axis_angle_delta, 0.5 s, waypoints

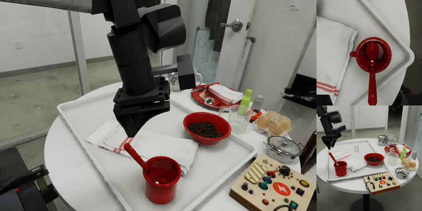R 288 -98 198, 20 -15 -97, -75 -66 -6, 29. Camera 83 -366 449, 63 59 -50, 70 -71 4

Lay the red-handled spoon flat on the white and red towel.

position: -1.2 0.5 -1.0; rotation: 0.31 0.94 -0.11 5.5; gripper: 2.9
